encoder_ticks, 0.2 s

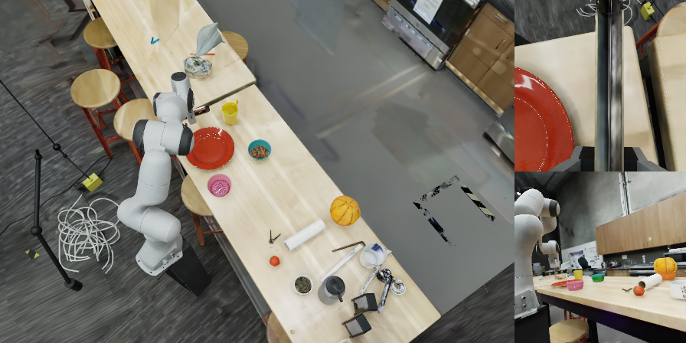R joints 15 36 21 -102 -17 135 -62, 540 371 121, -1 0 -100, 47 88 0, 15. Camera -101 -624 1684, 35 29 -89, 64 -77 0
2224,2459,2286,882,1856,3585,1340,15

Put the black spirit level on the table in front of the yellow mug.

2236,2486,2286,871,1826,3623,1325,11
